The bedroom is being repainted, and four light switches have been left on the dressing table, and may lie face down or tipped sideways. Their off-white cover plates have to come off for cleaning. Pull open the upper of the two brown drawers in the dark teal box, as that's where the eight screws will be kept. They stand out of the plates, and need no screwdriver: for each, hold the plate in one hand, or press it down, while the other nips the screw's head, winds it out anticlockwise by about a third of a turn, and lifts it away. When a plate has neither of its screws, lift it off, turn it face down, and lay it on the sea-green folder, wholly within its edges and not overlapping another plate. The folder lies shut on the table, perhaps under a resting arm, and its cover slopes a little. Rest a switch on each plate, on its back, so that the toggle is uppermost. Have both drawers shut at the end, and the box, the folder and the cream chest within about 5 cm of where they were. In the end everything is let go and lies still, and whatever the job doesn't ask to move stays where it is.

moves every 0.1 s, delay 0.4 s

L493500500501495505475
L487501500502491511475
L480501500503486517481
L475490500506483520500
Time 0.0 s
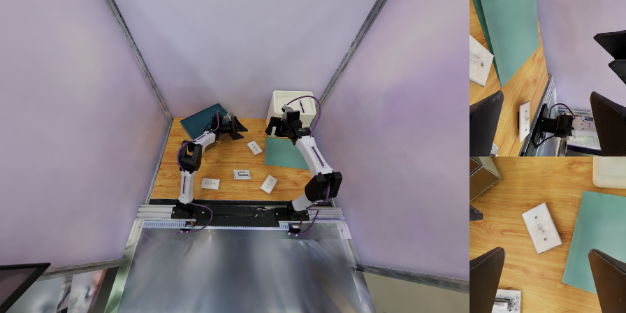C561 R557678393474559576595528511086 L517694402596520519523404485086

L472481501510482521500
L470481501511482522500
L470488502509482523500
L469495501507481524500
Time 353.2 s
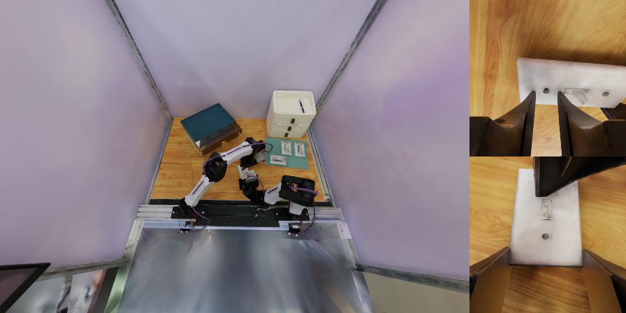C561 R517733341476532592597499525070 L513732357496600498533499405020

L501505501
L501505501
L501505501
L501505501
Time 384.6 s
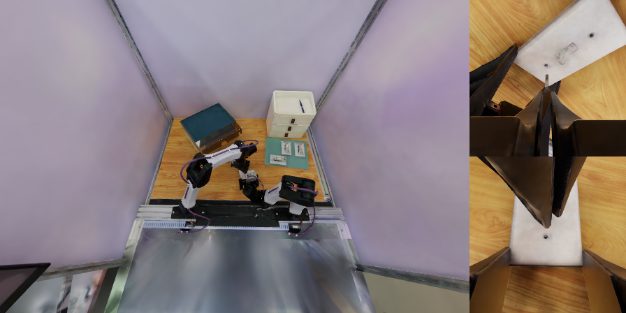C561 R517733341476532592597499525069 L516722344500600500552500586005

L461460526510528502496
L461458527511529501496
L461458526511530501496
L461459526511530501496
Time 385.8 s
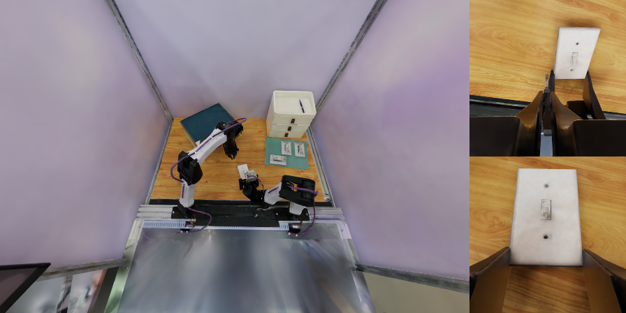C561 R517733341476532592597499525069 L494699362507599514597490521005

L466467521509531500496
L467472521508531500496
L467479521506531501496
L468485522508530501496
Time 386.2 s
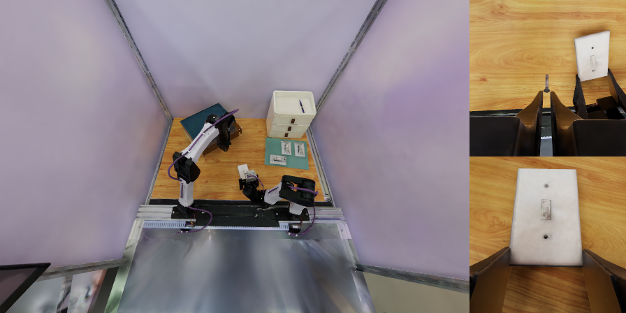C561 R517733341476532592597499525069 L485691369511597520599490497005

L470488521510529500496
L471489520513528499496
L473487522516528498496
L473488525517529498496
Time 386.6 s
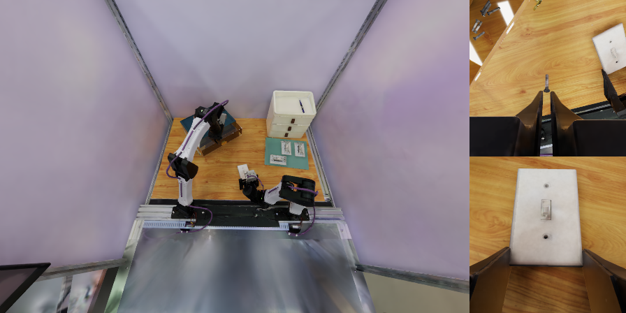C561 R517733341476532592597499525069 L474681377518595525594491467005

L473488528518530498496
L478497525510529499496
L482508520503528501496
L490522515501524500496
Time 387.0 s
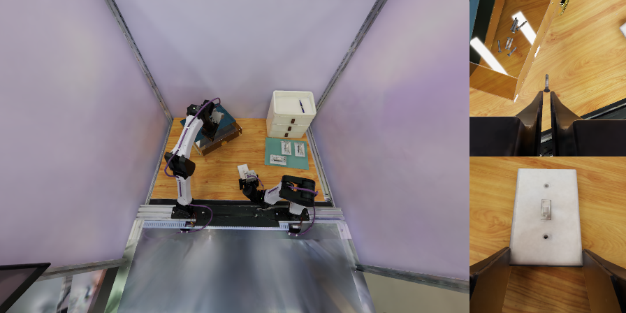C561 R517733341476532592597499525069 L464683382523594525583495445005

L494538509500521500496
L497532502500514499496
L499525507505509497496
L502511513511504495496
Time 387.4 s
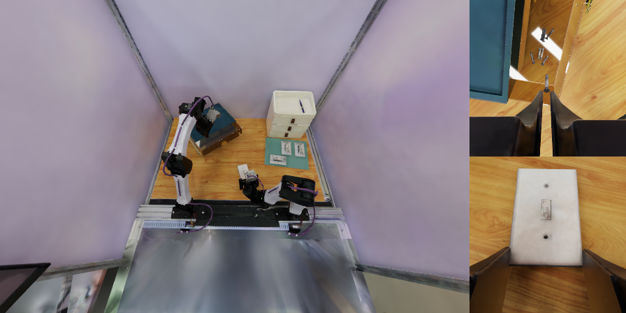C561 R517733341476532592597499525069 L458683388527593526569500428005

L501506511511502495496
L501506511510501495496
L501504513510500495496
L501504511509500495496
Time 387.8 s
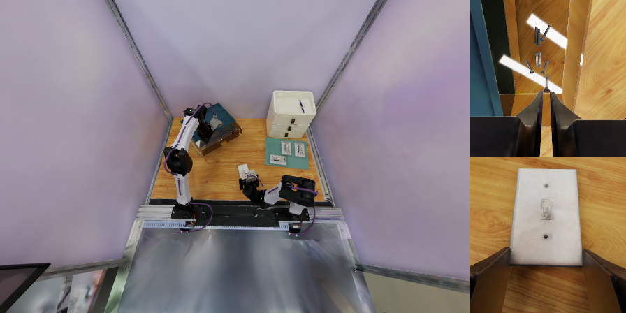C561 R517733341476532592597499525069 L456700387528595513558494419005

L501498510508499496496
L501495509508499496496
L500493509508499496496
L500495506507499496496
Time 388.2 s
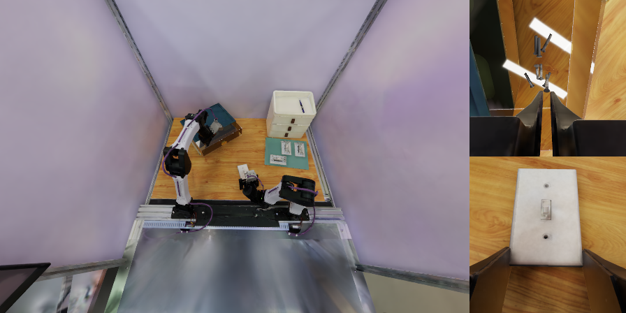C561 R517733341476532592597499525069 L456707387528595514557495418005

L500495506506499496496
L500492506507499496496
L500491506507499496496
L500493505506499496496
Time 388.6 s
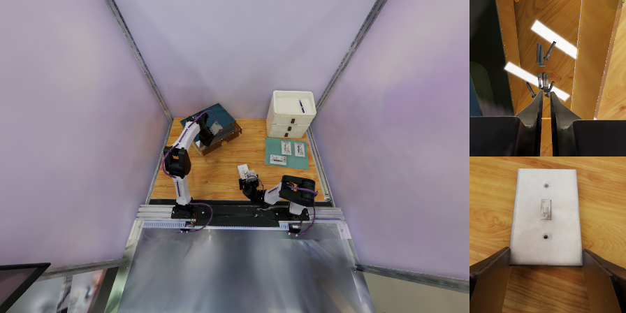C561 R517733341476532592597499525069 L456710388529595516557496418005

L500494506505499496496
L500494506505499496496
L500494505505499496496
L499494505504499497514
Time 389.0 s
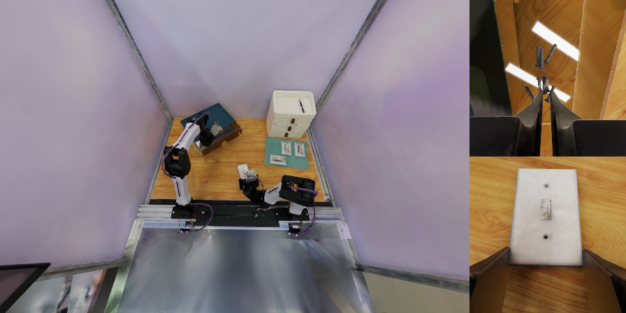C561 R517733341476532592597499525069 L456712388529594517557497418005

L499493504504499497514
L499493504503499497512
L499493504503500497500
L500492502503500498500
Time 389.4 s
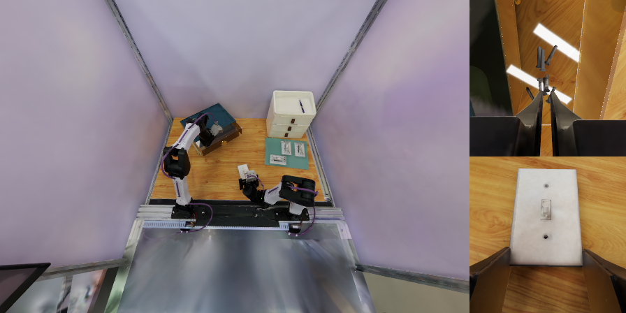C561 R517733341476532592597499525069 L456712388529594518557498418005

L501493501502500498500
L502494500
L501496500
hold
